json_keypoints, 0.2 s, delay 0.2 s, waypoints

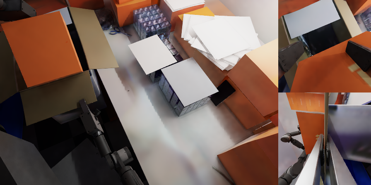R 320 203 197, 28 95 13, 10 11 -99, 3. L 377 616 371, 35 28 -89, 70 -72 5, 85. Camera 266 -227 958, 33 33 -89, 71 -70 0
{"right": {"points": [287.0, 88.9, 181.5, 319.1, 202.0, 208.4, 321.3, 204.4, 185.6]}, "left": {"points": [334.7, 582.4, 477.9, 413.8, 578.3, 373.5, 340.5, 653.6, 368.1]}}

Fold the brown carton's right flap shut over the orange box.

{"right": {"points": [286.4, 88.9, 182.8, 318.8, 202.1, 207.8, 320.6, 204.2, 188.0]}, "left": {"points": [338.6, 596.2, 459.1, 416.1, 584.7, 353.9, 343.4, 661.2, 345.3]}}
